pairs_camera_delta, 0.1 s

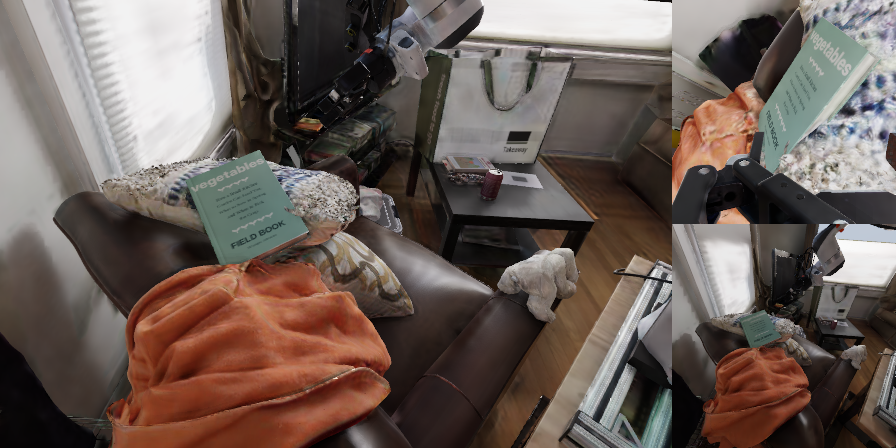R -29 -202 713, -74 67 -2, -2 2 100, 89. Camera 798, 4 -81 -59

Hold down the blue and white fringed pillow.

position x=-53 y=+14 z=+19 rotation rx=-17.0 ry=+10.2 rz=+5.3
